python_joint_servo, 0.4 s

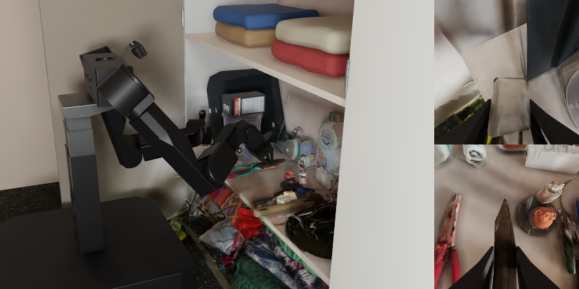R joints -39 10 48 -83 -25 -43 70, 554 -71 87, 59 5 -81, 4 -100 -3, 25. L joints 16 -6 -14 87 -17 69 -69, 445 322 48, 42 63 -65, 84 -54 2, 43. Camera -297 -1645 802, 36 87 -34, 93 -38 0
right.servo_j([-0.674, 0.172, 0.831, -1.442, -0.433, -0.745, 1.215])
right.gripper.move(0.025)
left.servo_j([0.273, -0.098, -0.247, 1.517, -0.303, 1.203, -1.205])
left.gripper.move(0.043)

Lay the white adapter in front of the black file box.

right.servo_j([-0.697, 0.119, 0.824, -1.246, -0.485, -0.661, 1.096])
right.gripper.move(0.000)
left.servo_j([0.299, -0.119, -0.163, 1.442, -0.177, 1.163, -1.076])
left.gripper.move(0.000)
